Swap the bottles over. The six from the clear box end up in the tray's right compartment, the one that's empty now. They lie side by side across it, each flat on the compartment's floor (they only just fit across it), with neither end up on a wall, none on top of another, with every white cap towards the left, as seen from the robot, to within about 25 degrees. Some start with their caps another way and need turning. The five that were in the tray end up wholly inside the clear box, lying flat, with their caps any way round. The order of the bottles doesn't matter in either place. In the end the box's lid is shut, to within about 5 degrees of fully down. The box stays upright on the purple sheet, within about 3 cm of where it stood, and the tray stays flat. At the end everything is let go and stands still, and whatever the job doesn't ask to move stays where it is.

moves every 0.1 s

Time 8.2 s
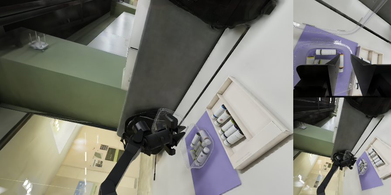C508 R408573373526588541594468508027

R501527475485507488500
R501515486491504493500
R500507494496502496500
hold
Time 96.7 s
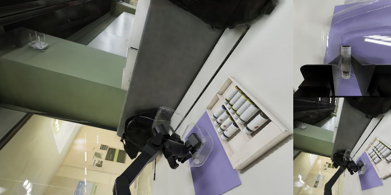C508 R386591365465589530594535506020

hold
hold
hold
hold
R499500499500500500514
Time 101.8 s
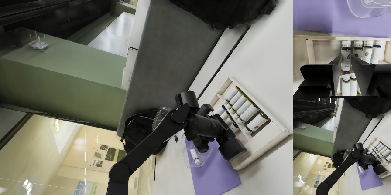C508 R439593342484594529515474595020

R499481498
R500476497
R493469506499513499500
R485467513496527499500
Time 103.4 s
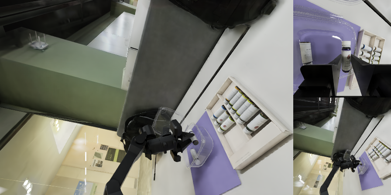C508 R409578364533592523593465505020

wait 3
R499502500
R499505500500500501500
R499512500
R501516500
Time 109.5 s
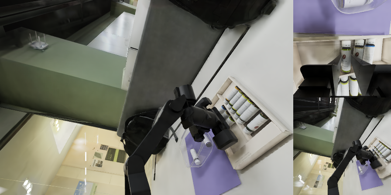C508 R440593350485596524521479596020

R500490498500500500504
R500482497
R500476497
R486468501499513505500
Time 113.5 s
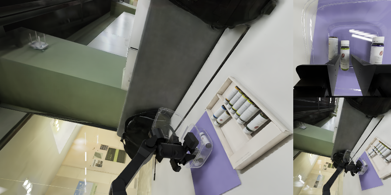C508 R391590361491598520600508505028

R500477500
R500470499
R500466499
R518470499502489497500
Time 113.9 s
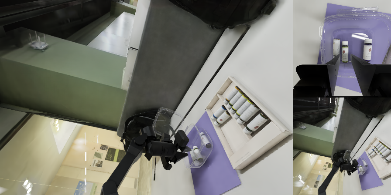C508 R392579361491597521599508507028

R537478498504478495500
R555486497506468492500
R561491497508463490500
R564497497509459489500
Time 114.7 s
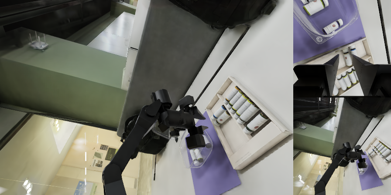C508 R435578356489594531546477586032

R539516498507473490500
R523510500505485493500
R510504501503492497500
R502501501
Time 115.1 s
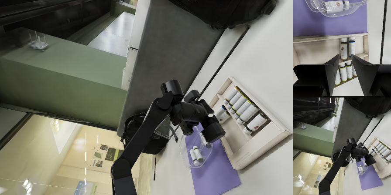C508 R443582355489593535527469591032

hold
hold
hold
hold
R500501501
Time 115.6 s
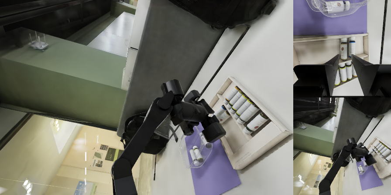C508 R444582355488593535526469591032

R501503502499500499500
R499511504
R496518506
R496521506
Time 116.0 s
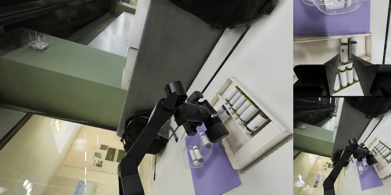C508 R443587356489593534525469592032

R497521506
R499515504
R500509503
R501505501
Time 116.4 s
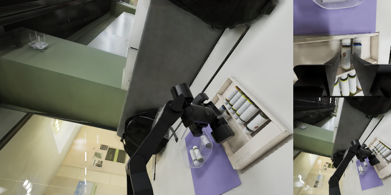C508 R442592357489593534526469592032

hold
R500500500500500500494
R500500500500500500494
R500500500500500500489
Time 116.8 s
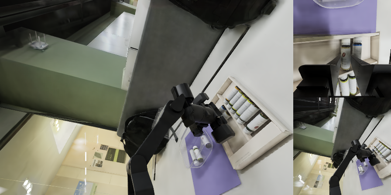C508 R442592357489593534526469592023

R500500500500500500489
R500501500500500500494
R500500500500500500489
R500500500500500500494
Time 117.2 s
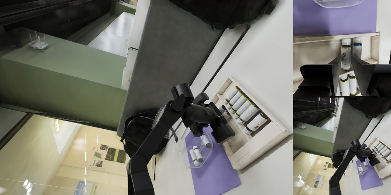C508 R442593357489593534526469592020

R500500500500500500494
R500494499500500500494
R499491498500500500504
R499482496
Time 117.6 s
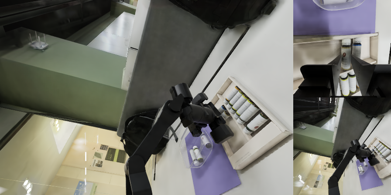C508 R442591357489593534526470592020

R498476495
R488472497498512503500
R476471500495523506500
R463473503493534509500
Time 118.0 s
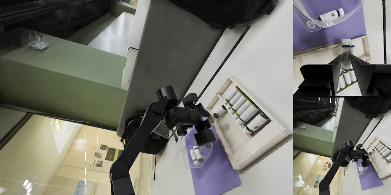C508 R436580357492595532546475585020

R457474504493539509500
R454481503494542508500
R452487503495542508500
R452497502496541507500
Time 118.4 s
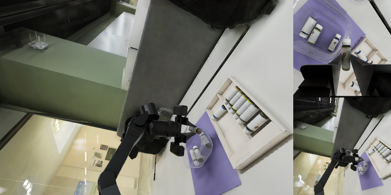C508 R418573360499597525587488548020

R454503501496540506500
R462511500498532505500
R472516499500526504500
R485513498500515502500
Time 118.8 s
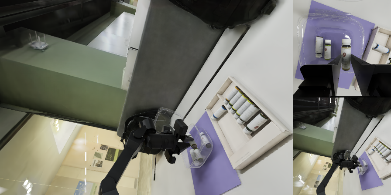C508 R405578361504598521599494509020

R493504499500507501500
R499500500
hold
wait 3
R498501500500501500500
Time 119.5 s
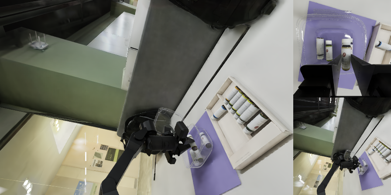C508 R404578361505598521600494505020

R497504499500502499500
R497511500
R498516500
R500521500
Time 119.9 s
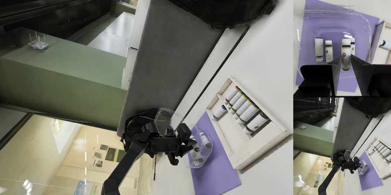C508 R403581361506598521600493504020

R500525500
R500522500
R500518501
R500512500
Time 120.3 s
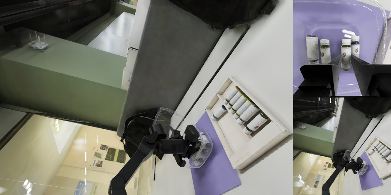C508 R403590361506598521600493503020

R500508500
R500505500
R500501500
hold
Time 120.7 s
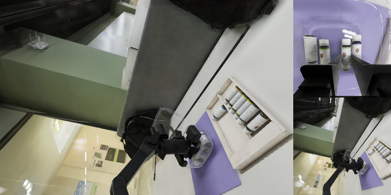C508 R403592361506598521600493503020

hold
hold
R500502499500500500514
R500501500500500500509
R500497499500500500506
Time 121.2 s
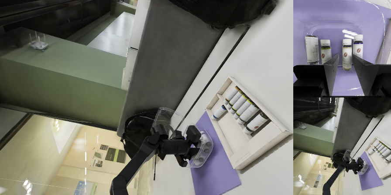C508 R403592361506598521600493503029

R500491499
R500483499
R500478500
R500472500
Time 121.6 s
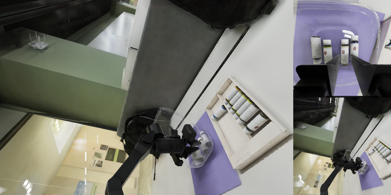C508 R404585360506598521600493503027

R500466499
R508472501502513502500
R518480503504527504500
R528489505507540506500
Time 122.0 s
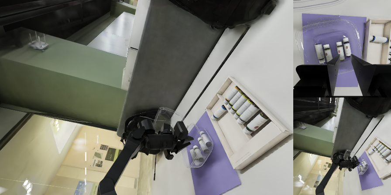C508 R409575361509597522598496479027

R532493505509545507500
R534498506511549508500
R535500506512551509500
R536504507514552510505
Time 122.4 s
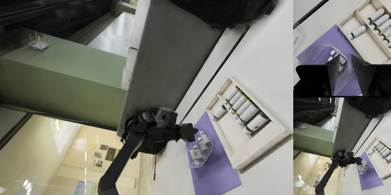C508 R424574362518594527562511422028

R536508507515552511505
R535511507516549511500
R533511506516546511500
R527510506514538509500
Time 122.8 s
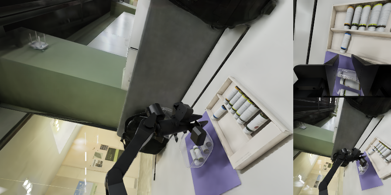C508 R437578363526591531505531405032

R522509504512531508500
R512506503507517504500
R506502501504508502500
hold
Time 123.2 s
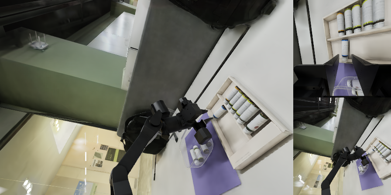C508 R443581363530590532476540412032

hold
hold
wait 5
R502502503
R503503506
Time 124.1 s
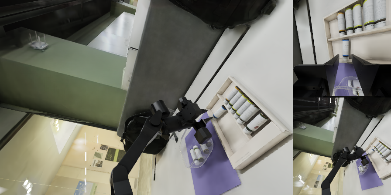C508 R443581364530589533475541412032

R505511506
R507518504
R507521503
R505521504
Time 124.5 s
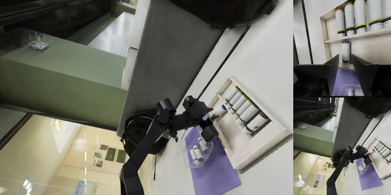C508 R445588365530590533475541412032

R503515504
R501510503
R501504502
hold
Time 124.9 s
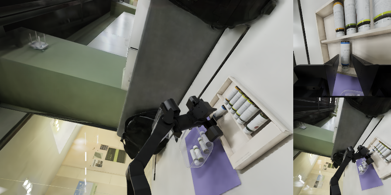C508 R446592366530590533475541412032

R500500500501500500494
R500501500501500500494
R500501500500500500489
R500500500500500500489
